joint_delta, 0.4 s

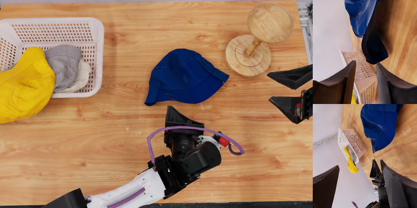R joints -17 77 67 -37 -37 58, 353 -281 251, 69 42 -59, -51 -29 -81, 72. L joints -65 118 70 5 -50 54, 330 -44 100, 89 -10 -44, -44 3 -90, 33. Camera 149 1 823, 28 0 -96, -2 -100 0

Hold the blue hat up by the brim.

R500500500500500500501 L509508512504514541501
